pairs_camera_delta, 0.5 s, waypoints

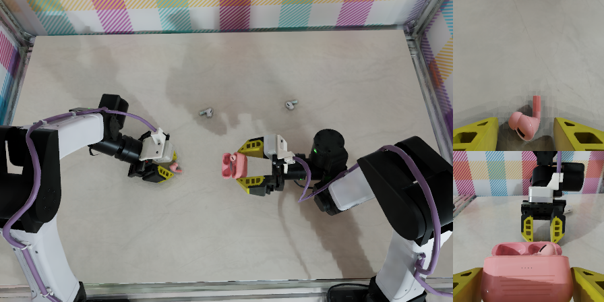R 34 33 765, -100 -1 9, 5 -90 43, 60. L -137 36 865, 76 35 55, -11 90 -43, 40. Camera 812, -1 -42 -91

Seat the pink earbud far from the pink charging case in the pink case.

R: position x=+0 y=-1 z=-1 rotation rx=+0.0 ry=+0.4 rz=+0.5 grip=-41 | L: position x=+2 y=+0 z=+0 rotation rx=+0.1 ry=+0.1 rz=+0.2 grip=-7
